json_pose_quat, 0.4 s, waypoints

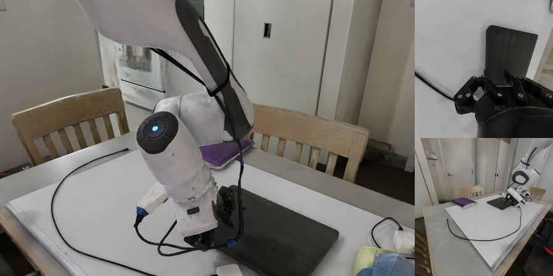R 520 -94 32, 47 2 -89, 88 2 47, 53. Camera 71 -466 535, 67 61 -42, 68 -74 0
{"arm": {"position": [0.520, -0.094, 0.032], "rotation": [0.164, 0.677, 0.696, 0.175], "gripper": 0.053}}

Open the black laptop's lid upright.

{"arm": {"position": [0.533, -0.096, 0.091], "rotation": [0.195, 0.669, 0.688, 0.204], "gripper": 0.052}}
